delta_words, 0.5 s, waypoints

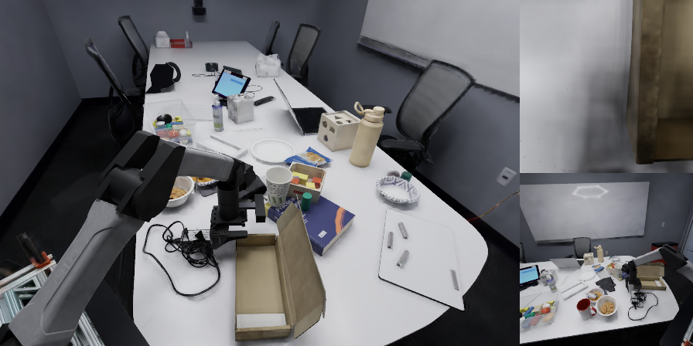R -109 606 497, 1 100 -4, 7 -4 -100, 73. Camera 632, 2 59 80, 100 -4 0

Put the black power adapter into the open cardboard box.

R left 8 down 2 away 2 ccw 1 tipright 1
